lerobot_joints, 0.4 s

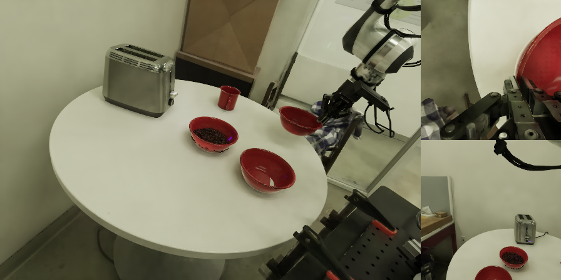R joints -31 42 -19 -102 43 133 -39, 461 -429 119, 19 25 -95, 59 74 31, 8. Camera 170 419 433, 58 -60 -55, -59 -78 23
{"j1.pos": -30.9, "j2.pos": 42.4, "j3.pos": -18.6, "j4.pos": -102.1, "j5.pos": 43.0, "j6.pos": 132.9, "j7.pos": -38.8, "grip.pos": 9}

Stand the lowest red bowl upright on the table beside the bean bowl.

{"j1.pos": -31.1, "j2.pos": 42.8, "j3.pos": -18.5, "j4.pos": -101.5, "j5.pos": 43.0, "j6.pos": 132.7, "j7.pos": -38.9, "grip.pos": 0}
